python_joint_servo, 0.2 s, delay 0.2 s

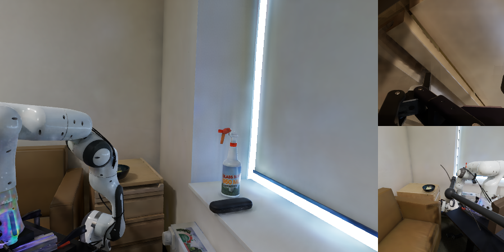R joints -12 97 15 -83 148 106 -74, 643 144 -190, 92 36 -13, 29 -43 86, 90. Camera -379 -817 498, 89 45 -11, 46 -89 3
arm.servo_j([-0.202, 1.690, 0.259, -1.441, 2.575, 1.855, -1.285])
arm.gripper.move(0.090)

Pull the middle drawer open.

arm.servo_j([-0.203, 1.710, 0.259, -1.419, 2.583, 1.863, -1.292])
